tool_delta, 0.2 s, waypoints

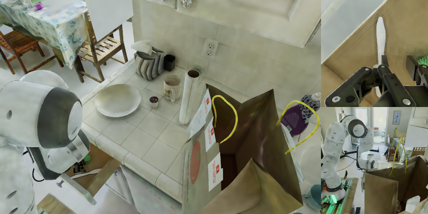R -355 912 403, 5 100 -4, -25 5 97, 34. Camera 756, 0 76 64, 100 -1 0

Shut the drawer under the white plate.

R495484434502497498501
